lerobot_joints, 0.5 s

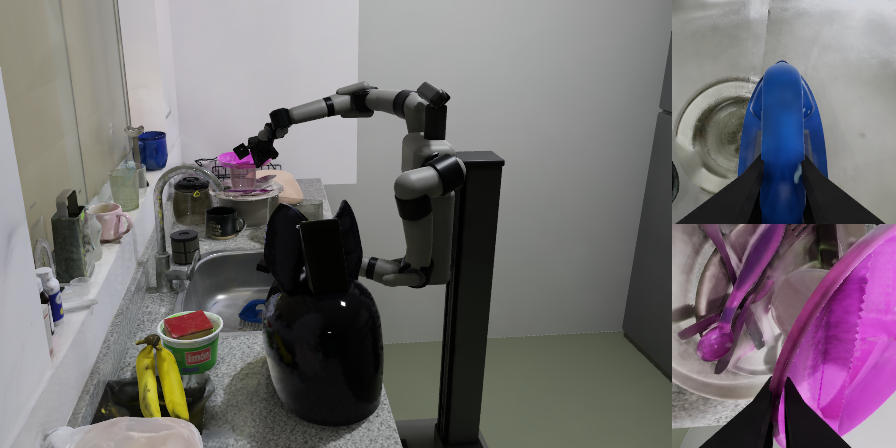R joints -76 62 -68 -85 18 70 -36, 525 -484 227, 25 -48 -84, 49 -69 54, 5. L joints 18 -4 -29 -110 -4 57 16, 503 -27 -84, 64 -15 -75, -22 -97 0, 19. Torso joints 652. Base. Camera 483 1761 821, -10 -93 -34, -99 10 0
{"right_j1.pos": -76.2, "right_j2.pos": 61.5, "right_j3.pos": -67.9, "right_j4.pos": -85.1, "right_j5.pos": 18.1, "right_j6.pos": 69.7, "right_j7.pos": -36.2, "right_grip.pos": 6, "left_j1.pos": 18.4, "left_j2.pos": -4.3, "left_j3.pos": -28.9, "left_j4.pos": -109.5, "left_j5.pos": -3.6, "left_j6.pos": 56.9, "left_j7.pos": 16.0, "left_grip.pos": 22, "t1.pos": 652.2, "forward.pos": 0.0, "left.pos": 0.0, "turn_left.pos": 0.0}

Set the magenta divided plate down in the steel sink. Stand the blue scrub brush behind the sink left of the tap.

{"right_j1.pos": -80.2, "right_j2.pos": 60.7, "right_j3.pos": -70.3, "right_j4.pos": -84.5, "right_j5.pos": 16.2, "right_j6.pos": 69.9, "right_j7.pos": -42.6, "right_grip.pos": 0, "left_j1.pos": 16.7, "left_j2.pos": -5.2, "left_j3.pos": -28.8, "left_j4.pos": -116.1, "left_j5.pos": -5.5, "left_j6.pos": 64.9, "left_j7.pos": 13.8, "left_grip.pos": 0, "t1.pos": 652.2, "forward.pos": 0.0, "left.pos": 0.0, "turn_left.pos": 0.0}
